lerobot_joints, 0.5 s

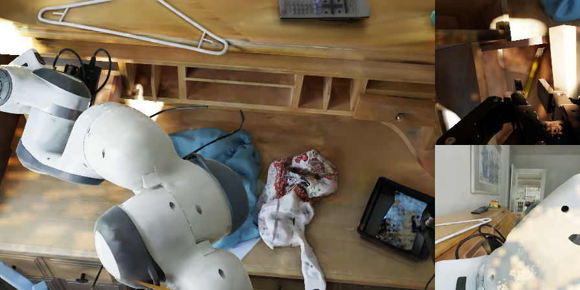R joints 33 24 17 -98 -54 132 -6, 559 491 264, 61 -7 -79, -79 0 -61, 20. Camera -188 -26 1352, 54 14 -83, 26 -97 0
{"j1.pos": 33.5, "j2.pos": 23.8, "j3.pos": 17.2, "j4.pos": -98.3, "j5.pos": -53.7, "j6.pos": 132.0, "j7.pos": -6.1, "grip.pos": 24}

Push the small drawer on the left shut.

{"j1.pos": 33.0, "j2.pos": 23.1, "j3.pos": 17.8, "j4.pos": -98.9, "j5.pos": -52.4, "j6.pos": 131.4, "j7.pos": -7.0, "grip.pos": 23}
